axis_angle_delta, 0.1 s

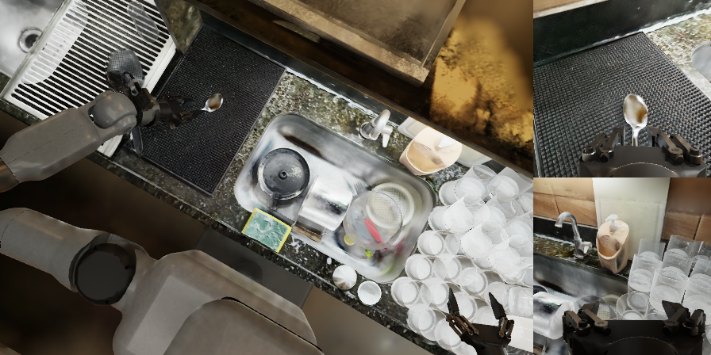R 295 -456 235, 75 31 -59, 38 -92 0, 89. L 418 371 52, 59 -32 -74, -47 -88 1, 33. Camera 181 10 1103, 14 8 -99, 48 -88 0

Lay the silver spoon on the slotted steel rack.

left position: 0.0 -0.1 -0.6; rotation: -0.23 0.96 -0.15 0.2; gripper: 3.4
